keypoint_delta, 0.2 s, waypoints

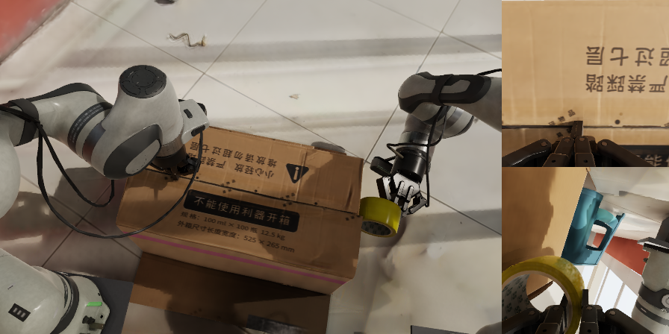R 332 940 286, -40 4 -92, 88 31 -37, 16. L -168 864 369, -1 100 0, 98 1 -21, 0. Camera 1151, 0 91 41, 100 0 0

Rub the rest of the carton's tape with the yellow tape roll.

R496505501513506496486496507 L498512496504500495496500497
